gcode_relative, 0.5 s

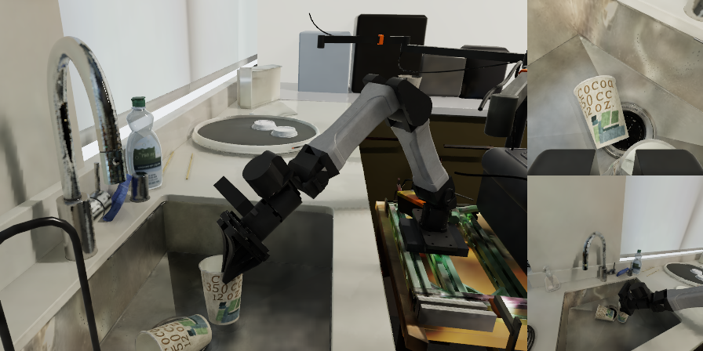R 444 355 -45, 65 46 -60, 62 -78 8, 5. Camera 280 972 403, 15 -92 -36, -99 -16 1

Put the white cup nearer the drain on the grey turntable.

G91 G1 X-6.6 Y-6.1 Z28.1 A-1.4 B1.2 C0.0 S3.9
